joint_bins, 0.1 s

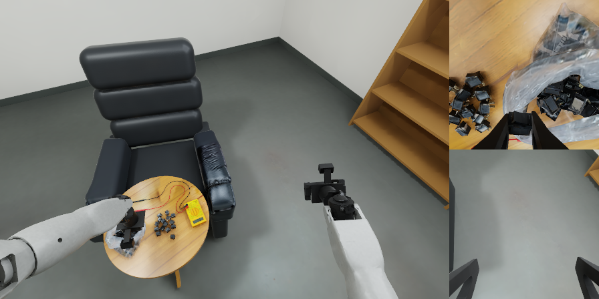R joints 7 -8 -1 97 1 -39 -1, 589 -299 284, 78 -11 -62, 0 -99 17, 89. L joints 40 50 -85 -62 -73 -41 22, 489 424 87, -2 -1 -100, -13 99 -1, 20. Torso joints -205. Base. Camera 160 60 1022, 63 0 -78, 0 -100 0

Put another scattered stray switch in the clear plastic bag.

128 128 128 128 128 128 128 253 130 128 126 135 123 128 120 10 128 128 128 128
